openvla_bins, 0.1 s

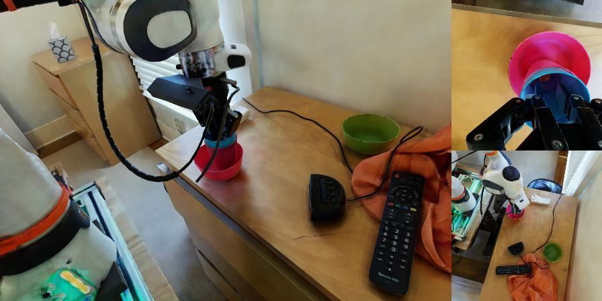R -11 -23 610, 16 78 61, -73 -32 61, 25. Camera 435, -16 -78 -61

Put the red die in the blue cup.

126 120 122 128 128 128 71
